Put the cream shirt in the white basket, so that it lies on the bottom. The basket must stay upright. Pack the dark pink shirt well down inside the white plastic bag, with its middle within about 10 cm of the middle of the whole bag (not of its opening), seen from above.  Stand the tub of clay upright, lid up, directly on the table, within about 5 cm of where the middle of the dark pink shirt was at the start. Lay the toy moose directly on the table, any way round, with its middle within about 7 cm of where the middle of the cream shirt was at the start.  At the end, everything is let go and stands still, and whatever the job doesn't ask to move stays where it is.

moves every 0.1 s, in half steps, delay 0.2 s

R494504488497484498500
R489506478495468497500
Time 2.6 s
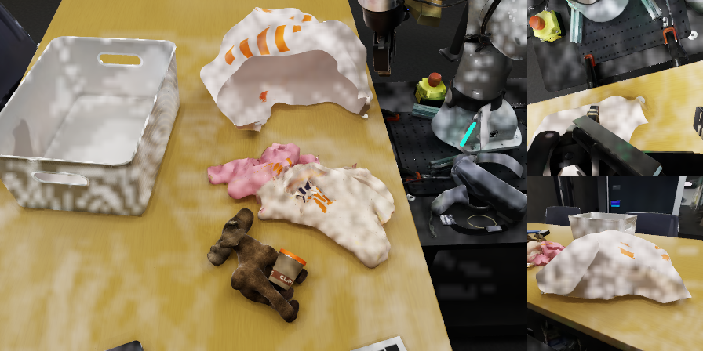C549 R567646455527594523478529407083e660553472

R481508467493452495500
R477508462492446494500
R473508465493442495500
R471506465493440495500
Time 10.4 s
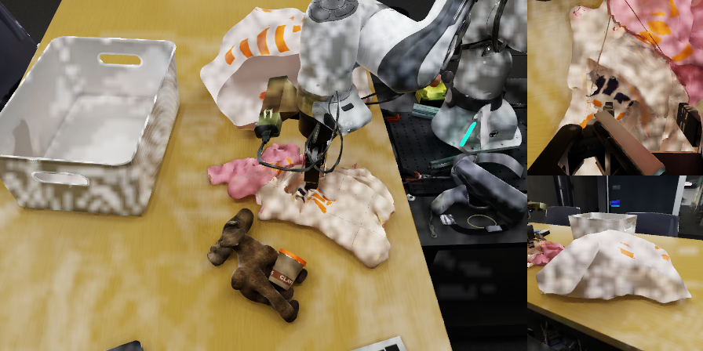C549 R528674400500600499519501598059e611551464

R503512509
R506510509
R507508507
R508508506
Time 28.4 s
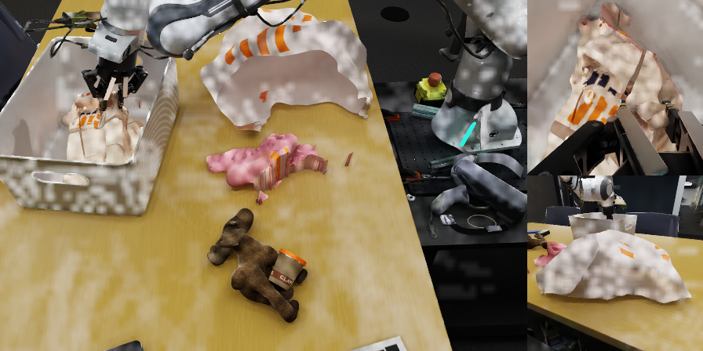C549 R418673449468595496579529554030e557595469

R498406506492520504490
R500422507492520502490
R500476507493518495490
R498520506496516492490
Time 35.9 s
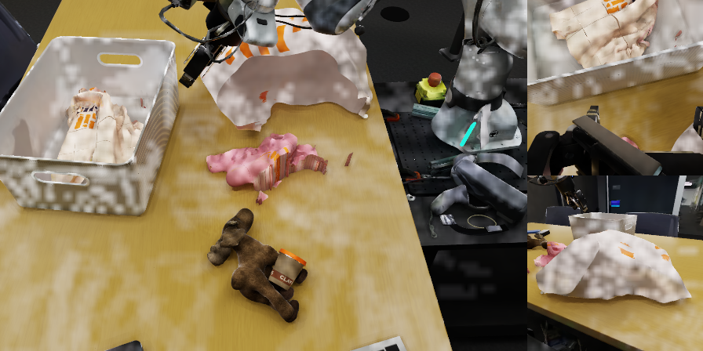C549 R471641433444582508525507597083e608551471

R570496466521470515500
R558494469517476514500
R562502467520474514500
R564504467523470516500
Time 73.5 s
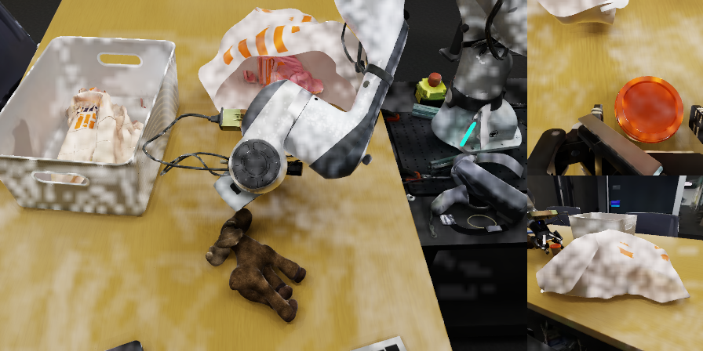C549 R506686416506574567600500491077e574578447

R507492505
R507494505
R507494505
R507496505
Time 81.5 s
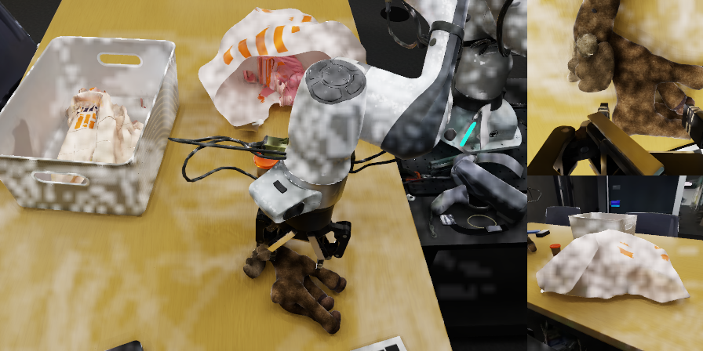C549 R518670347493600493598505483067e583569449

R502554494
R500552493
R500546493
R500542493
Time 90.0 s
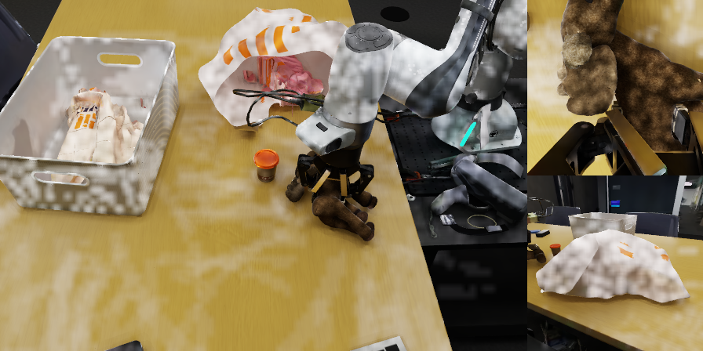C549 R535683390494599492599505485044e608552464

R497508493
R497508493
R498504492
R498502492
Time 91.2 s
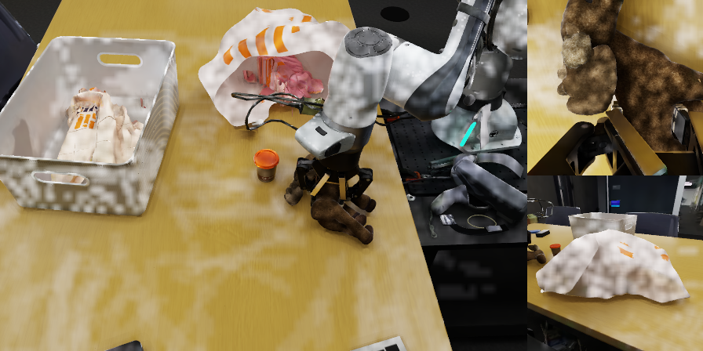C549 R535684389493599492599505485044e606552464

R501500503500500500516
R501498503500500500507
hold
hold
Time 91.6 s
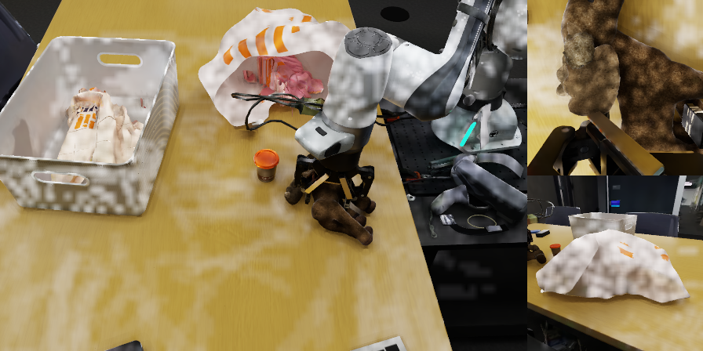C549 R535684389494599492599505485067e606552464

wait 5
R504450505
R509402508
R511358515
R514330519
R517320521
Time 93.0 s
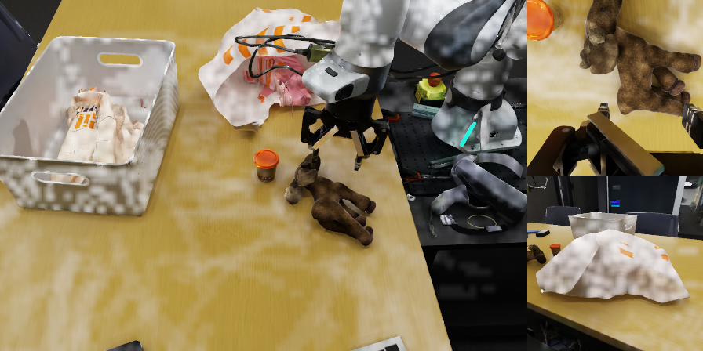C549 R536651391492599492598506483067e629548465

R507496505499496494500
R503502502499496494500
R503502502499498494500
hold
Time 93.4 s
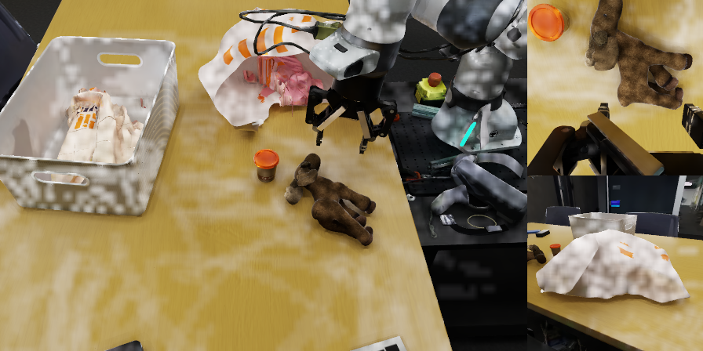C549 R537648392492599493598507484067e635548466

hold
R501498496
R501498496
R498496496
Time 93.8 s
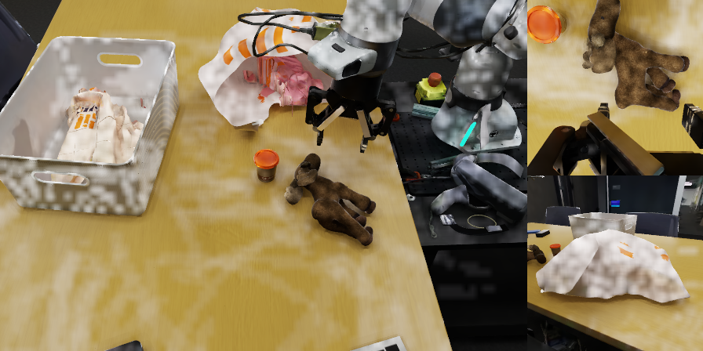C549 R537648392494600493599505484067e634548466

R498496496
R498498499
hold
hold
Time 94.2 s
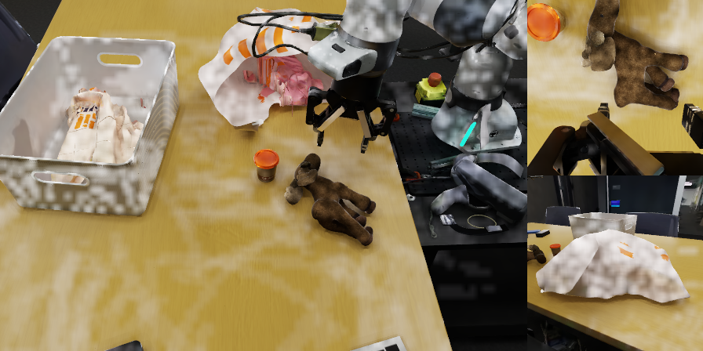C549 R537648392494600492599505485067e634548466

hold
hold
hold
hold
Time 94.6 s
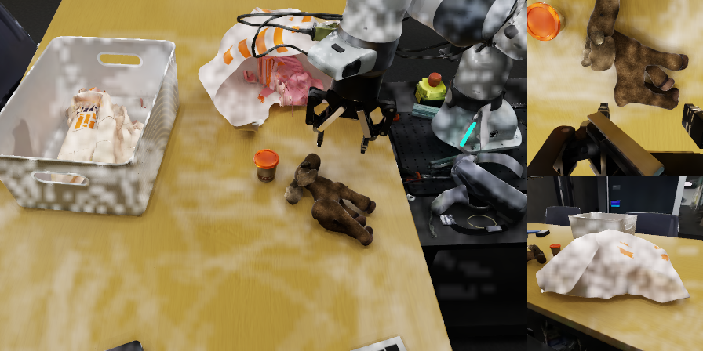C549 R537648392494600492599505485067e634548466

hold
hold
hold
hold
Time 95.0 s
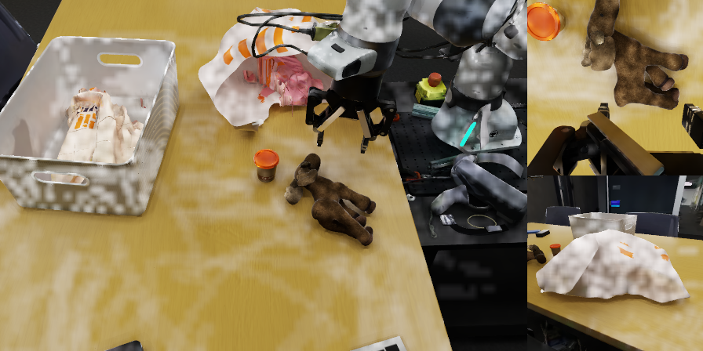C549 R537648392494600492599505485067e634548466

hold
hold
hold
hold
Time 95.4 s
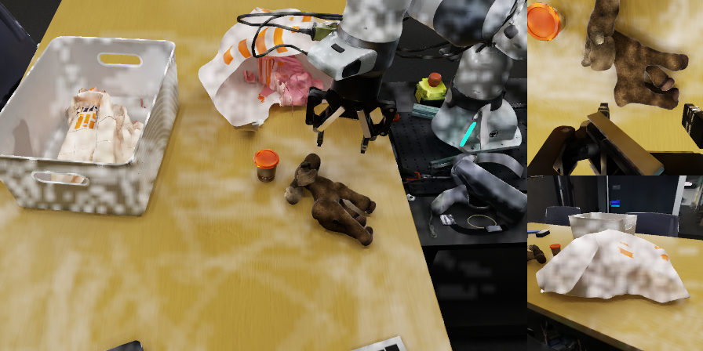C549 R537648392494600492599505485067e634548466

done
